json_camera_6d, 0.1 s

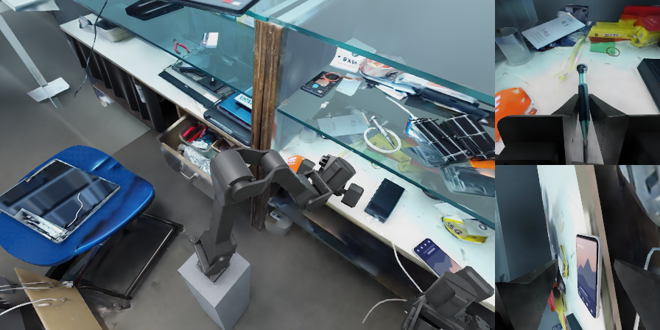R 499 297 647, 79 -5 61, -40 72 57, 69. L 267 36 830, 49 -21 84, 81 47 -35, 11. Camera 1126, 0 -62 -79
{"right": {"position": [0.499, 0.297, 0.647], "rotation": [0.461, 0.696, -0.551, -0.396, 0.717, 0.573], "gripper": 0.069}, "left": {"position": [0.267, 0.036, 0.830], "rotation": [0.320, -0.858, -0.401, 0.810, 0.468, -0.354], "gripper": 0.011}}

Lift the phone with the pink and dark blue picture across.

{"right": {"position": [0.518, 0.296, 0.660], "rotation": [0.462, 0.691, -0.556, -0.342, 0.717, 0.608], "gripper": 0.065}, "left": {"position": [0.226, 0.047, 0.791], "rotation": [0.355, -0.861, -0.365, 0.797, 0.483, -0.364], "gripper": 0.000}}
